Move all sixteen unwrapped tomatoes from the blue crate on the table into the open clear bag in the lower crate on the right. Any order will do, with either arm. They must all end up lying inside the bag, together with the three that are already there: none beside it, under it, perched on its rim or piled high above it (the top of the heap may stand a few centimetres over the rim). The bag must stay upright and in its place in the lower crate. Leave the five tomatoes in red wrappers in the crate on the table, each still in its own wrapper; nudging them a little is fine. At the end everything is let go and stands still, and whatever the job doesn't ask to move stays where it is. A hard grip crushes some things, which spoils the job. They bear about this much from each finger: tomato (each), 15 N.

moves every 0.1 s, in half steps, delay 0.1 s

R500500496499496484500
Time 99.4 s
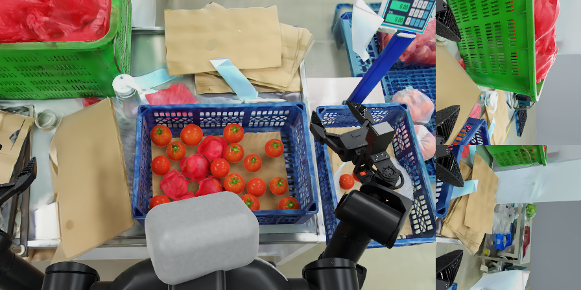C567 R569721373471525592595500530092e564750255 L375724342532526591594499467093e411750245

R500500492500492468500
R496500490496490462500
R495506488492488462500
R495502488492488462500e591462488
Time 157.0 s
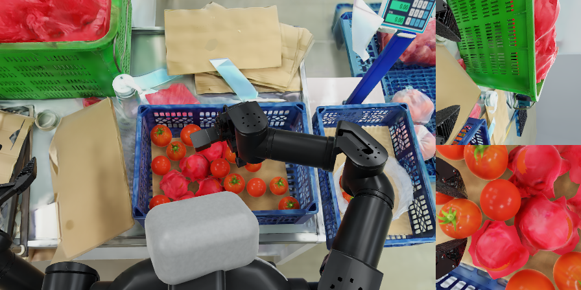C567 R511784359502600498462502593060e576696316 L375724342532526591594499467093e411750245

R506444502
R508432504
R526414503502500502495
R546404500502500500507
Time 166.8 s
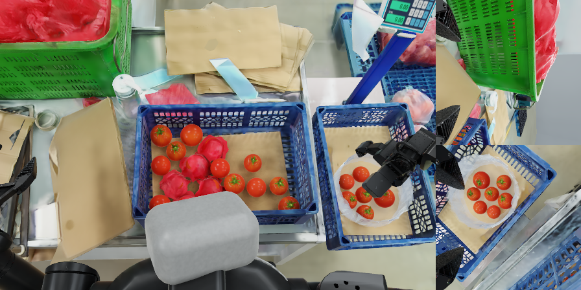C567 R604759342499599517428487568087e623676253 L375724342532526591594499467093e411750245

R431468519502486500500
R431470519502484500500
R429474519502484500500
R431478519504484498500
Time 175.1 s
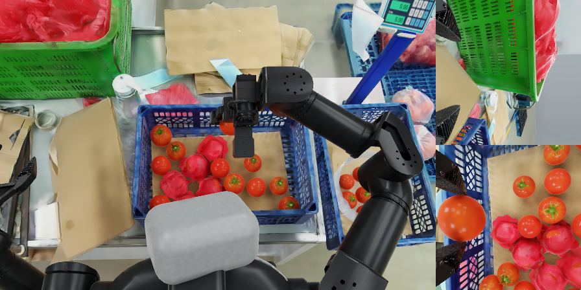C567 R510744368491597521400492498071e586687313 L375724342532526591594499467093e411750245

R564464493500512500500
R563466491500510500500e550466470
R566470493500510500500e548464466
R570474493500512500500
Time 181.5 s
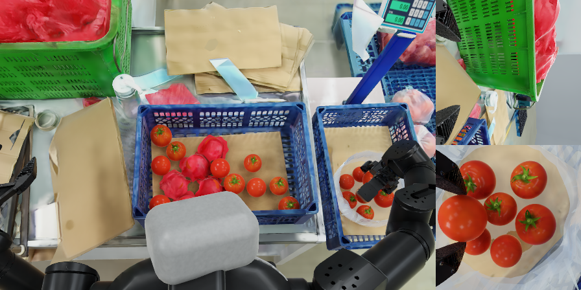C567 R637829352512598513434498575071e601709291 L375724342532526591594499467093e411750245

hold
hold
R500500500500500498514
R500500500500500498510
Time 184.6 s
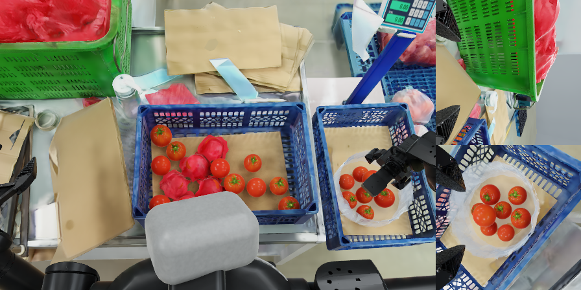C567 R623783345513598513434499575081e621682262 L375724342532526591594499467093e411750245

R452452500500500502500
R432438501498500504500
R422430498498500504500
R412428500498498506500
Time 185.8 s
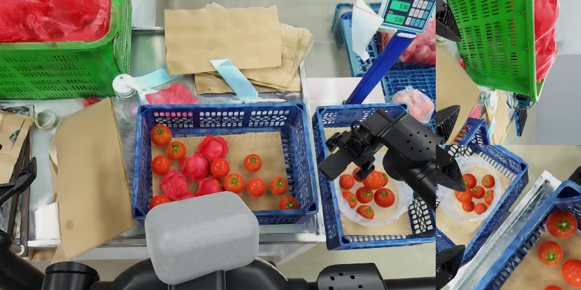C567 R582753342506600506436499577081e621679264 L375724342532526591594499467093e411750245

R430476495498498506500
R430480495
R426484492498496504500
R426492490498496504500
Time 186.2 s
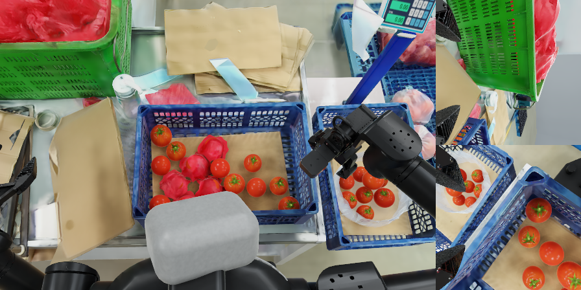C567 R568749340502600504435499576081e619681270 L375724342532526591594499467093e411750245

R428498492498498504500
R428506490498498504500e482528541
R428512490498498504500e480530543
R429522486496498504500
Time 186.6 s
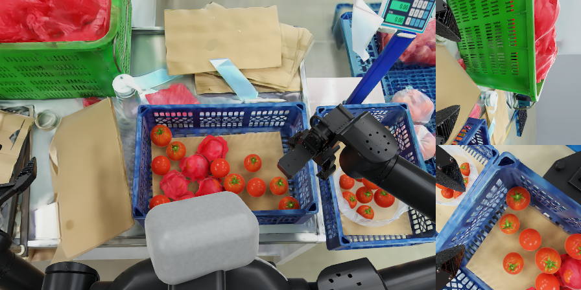C567 R554749339500600502436498576081e616685278 L375724342532526591594499467093e411750245

R433528485
R437538485496498502500
R439542483496498504500
R443548483
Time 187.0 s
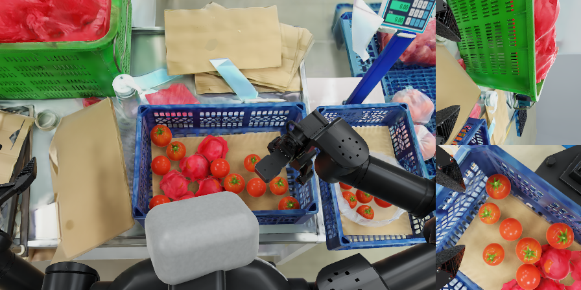C567 R541755336498600500435498576081e612690286 L375724342532526591594499467093e411750245

R449550483496498502500
R469534488e485506521
R476530493e489500515
R480530497
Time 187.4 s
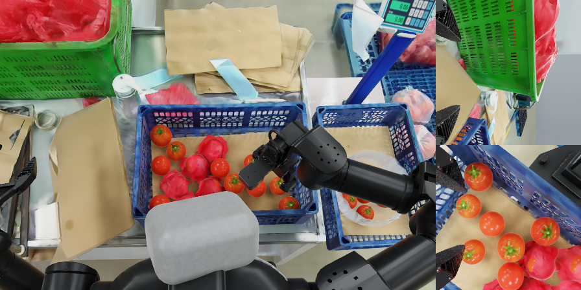C567 R534762334497600499435499576081e608694290 L375724342532526591594499467093e411750245

R476534493498498502500
R482526493
R488522495
R490520496
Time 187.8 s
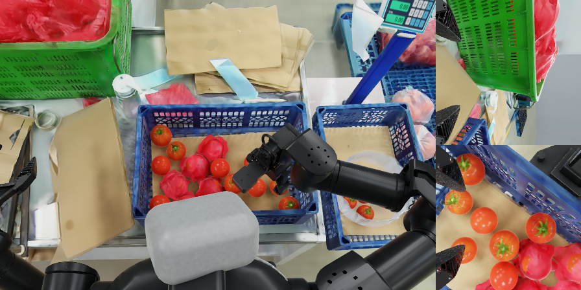C567 R530767333496600498435499576081e606695292 L375724342532526591594499467093e411750245

R492520496
R492518498e496496510
R492516498e496494510
R494514500
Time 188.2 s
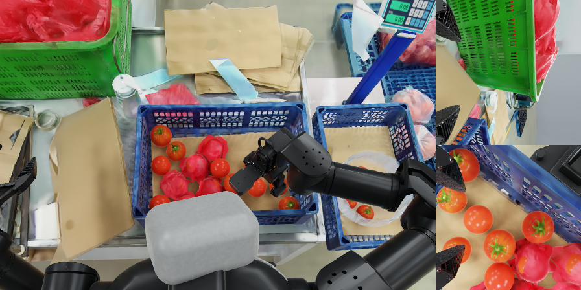C567 R529770333496600498435499576081e605696293 L375724342532526591594499467093e411750245

R494514500
R496508500
R498504498
hold
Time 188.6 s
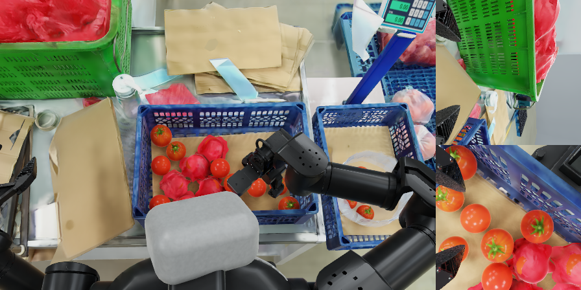C567 R528771332496600498435499576081e604697294 L375724342532526591594499467093e411750245

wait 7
R498522500
R498538500
R500532496
R500526498
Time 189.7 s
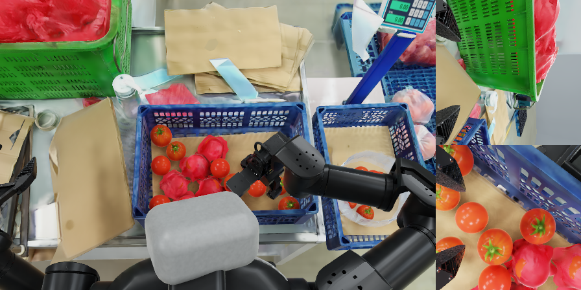C567 R527777332496600498435499576081e604698294 L375724342532526591594499467093e411750245

R498524502
R500520500
R500516500500502500495
R500516500500502500495
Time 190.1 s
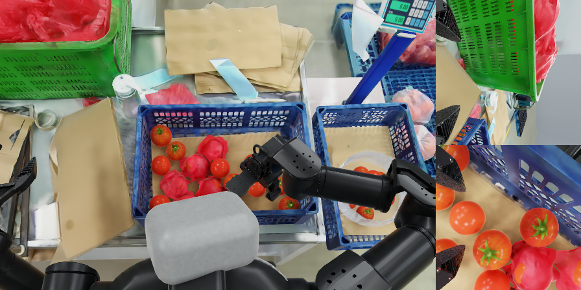C567 R527780332496600498435498576080e603700294 L375724342532526591594499467093e411750245

R500514498500500500495
R500514500500500500494
R500514500500500500494
R500512500500500500494
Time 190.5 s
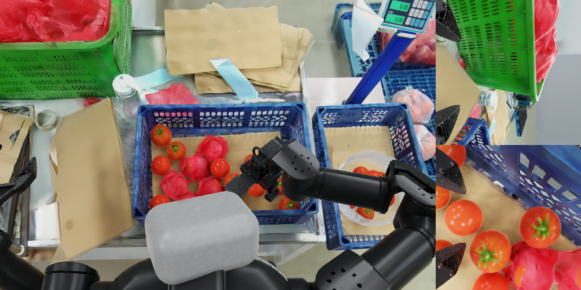C567 R527783332496600498435499576073e603701294 L375724342532526591594499467093e411750245

R500510500500500500494
R500510502500500500494
R502506500500500500494
R502502500500500500494
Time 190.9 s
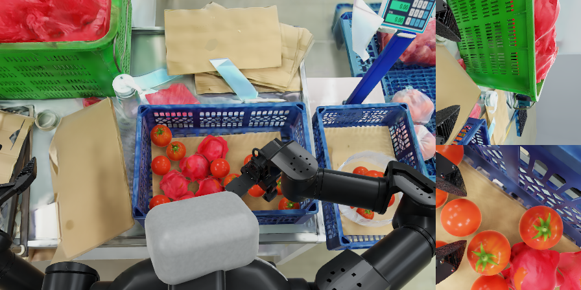C567 R527785332496600498435499576066e602701294 L375724342532526591594499467093e411750245

R502500500500500500494
R502500500500500500494
R502500502500500500494
R502500502500500500494
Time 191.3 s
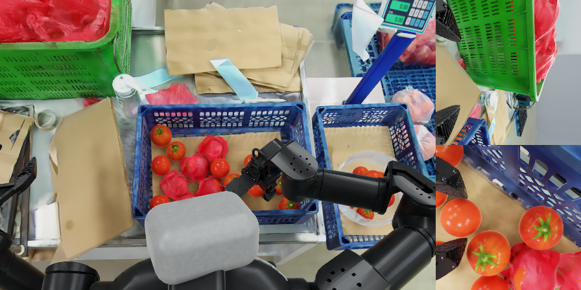C567 R527785332496600498435499576059e602701294 L375724342532526591594499467093e411750245

hold
hold
R504484502
R508468502500500500507
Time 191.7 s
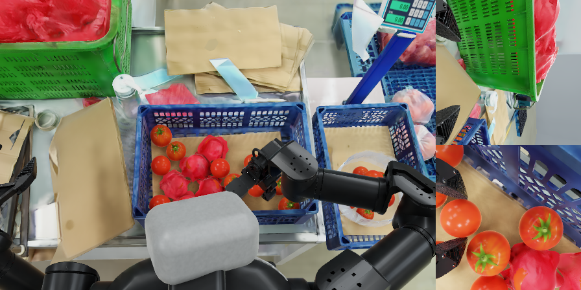C567 R528784332496600498435499576059e603700294 L375724342532526591594499467093e411750245

R510442506
R512428507
R528412509
R542400508
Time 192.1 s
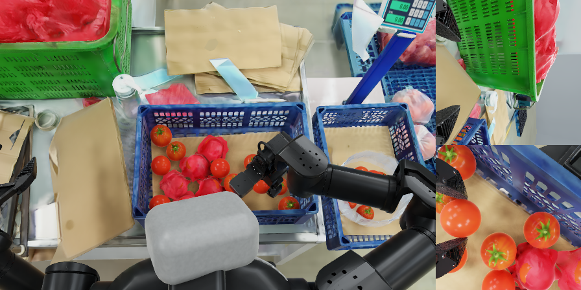C567 R531772332496600497435500576059e607695291 L375724342532526591594499467093e411750245

R556396511
R562398511
R572408510
R578418510
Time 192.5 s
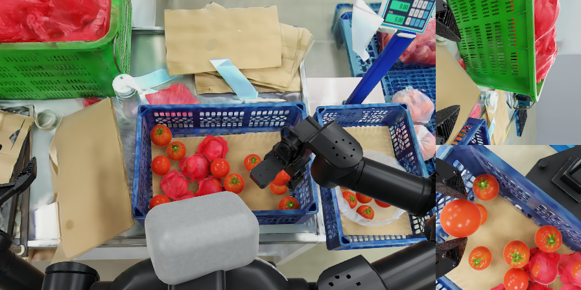C567 R544753333496600497434499575059e614686282 L375724342532526591594499467093e411750245

R574440508
R570456507
R568474503
R570482505
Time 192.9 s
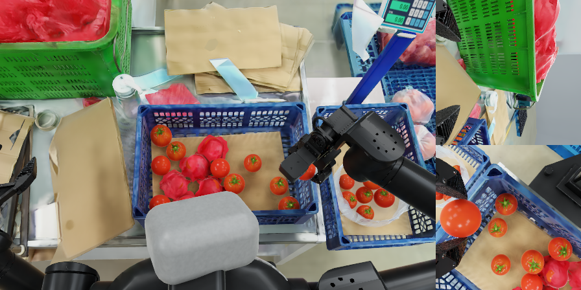C567 R558744333496600498434499575059e619680272 L375724342532526591594499467093e411750245

R570496503
R570504505
R568516501
R566526499
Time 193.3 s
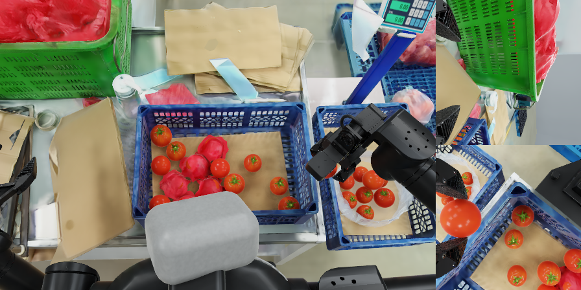C567 R572744334495600499434498575059e621677264 L375724342532526591594499467093e411750245

R564534499
R562538499
R560544497
R556548497
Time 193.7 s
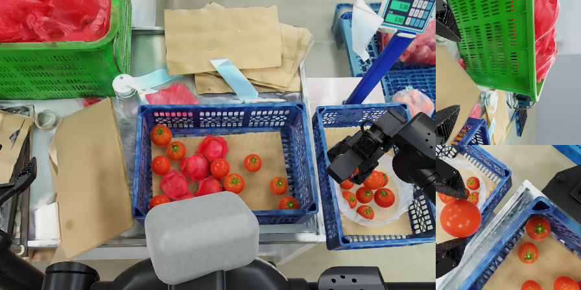C567 R584751334495600499434498575059e622677259 L375724342532526591594499467093e411750245

R554550497
R552552497
R550554496
R548556496
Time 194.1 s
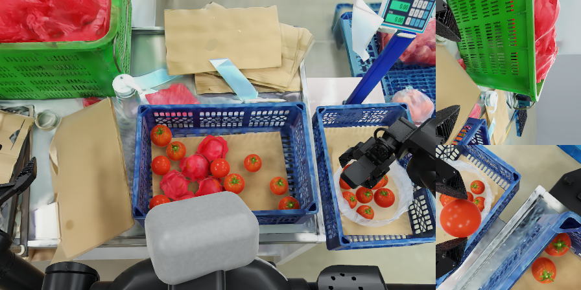C567 R595762334495600499435498576059e622677258 L375724342532526591594499467093e411750245

R544556496
R542558498
R540560498
R540562496
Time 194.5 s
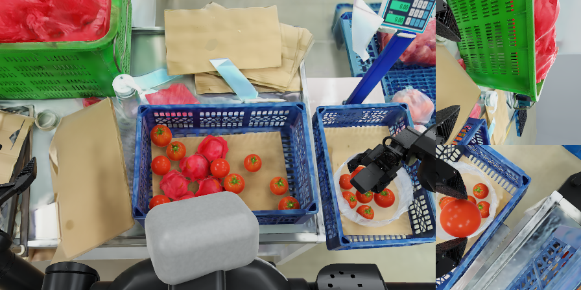C567 R604773334495600499435498576059e622679259 L375724342532526591594499467093e411750245

R538562496
R538562496
R536562498
R534562496
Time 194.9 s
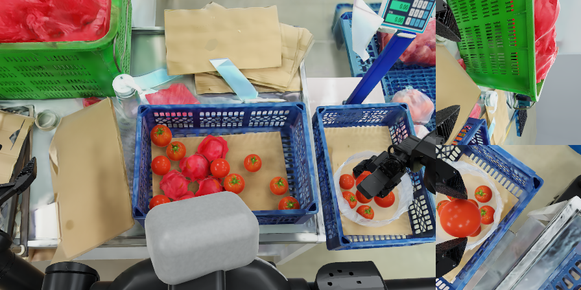C567 R611785334495600499435498576059e621682263 L375724342532526591594499467093e411750245

R532564496498500498500
R532564496
R530566497
R532566498
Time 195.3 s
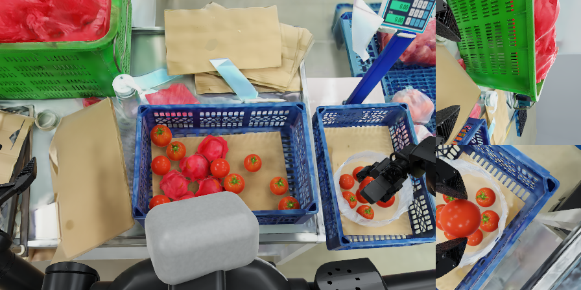C567 R618798334496600499435498576059e619687268 L375724342532526591594499467093e411750245

R528566495
R528566495e483546523
R526568495e479550525
R520566499
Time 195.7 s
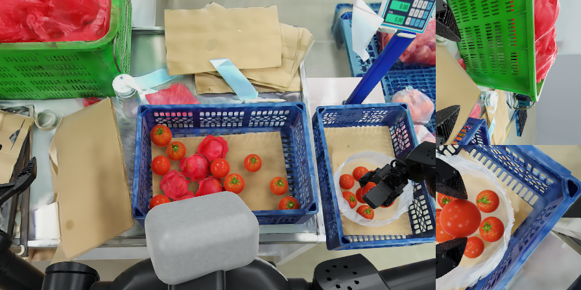C567 R624811334496600499435499576059e616694274 L375724342532526591594499467093e411750245

R512542499
R504536498
R500538500
R498540496
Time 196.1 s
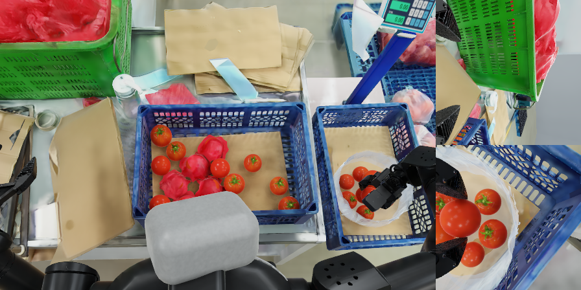C567 R626819334496600499435499576059e613700278 L375724342532526591594499467093e411750245

R498530498
R500524498
R498520498
R498518498
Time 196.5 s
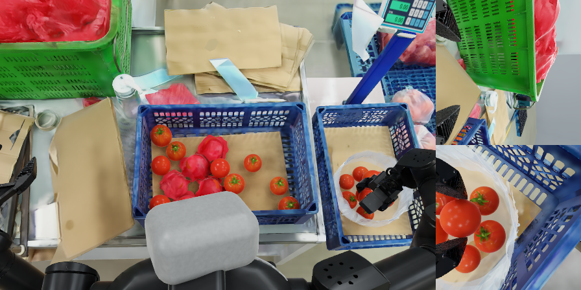C567 R626824334496600499435499576059e610704281 L375724342532526591594499467093e411750245

R498518498
R496518500
R496516500
R496514498
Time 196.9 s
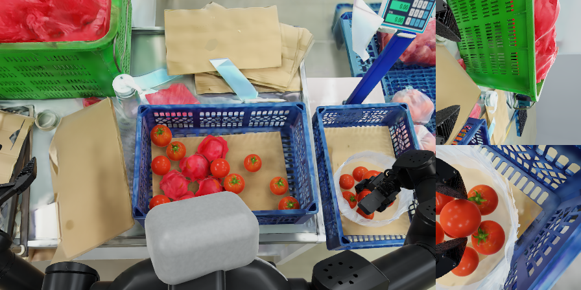C567 R626828334496600499435499576059e608706283 L375724342532526591594499467093e411750245

R498510498
R498504498
hold
hold
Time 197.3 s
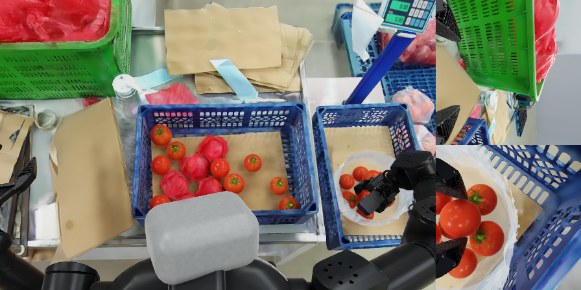C567 R626829333496600498435499576059e607707283 L375724342532526591594499467093e411750245

hold
R498500500500500500514
R498500500500500500510
R500498500500500500507
R500494502
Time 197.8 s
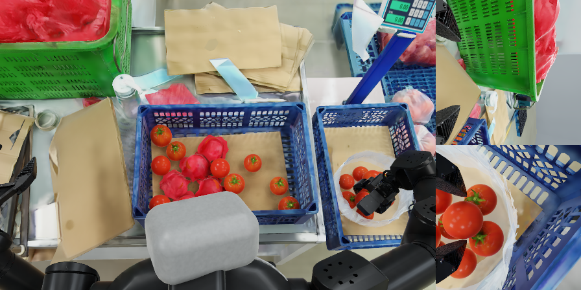C567 R626829333497600498435499576068e608707283 L375724342532526591594499467093e411750245

R500484502
R500474502
R500450504
R500434506
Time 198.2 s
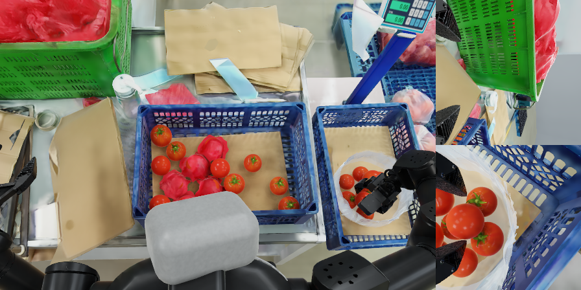C567 R626823332497600497435500576068e611703280 L375724342532526591594499467093e411750245

R499412516
R497400520
R493392528
R491394528
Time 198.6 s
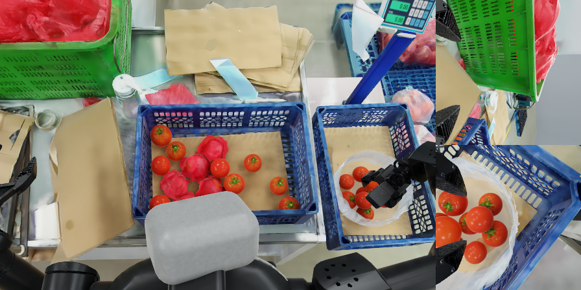C567 R626805334497600497435500576068e616694274 L375724342532526591594499467093e411750245

R487406527
R487418521
R487438513
R490454509
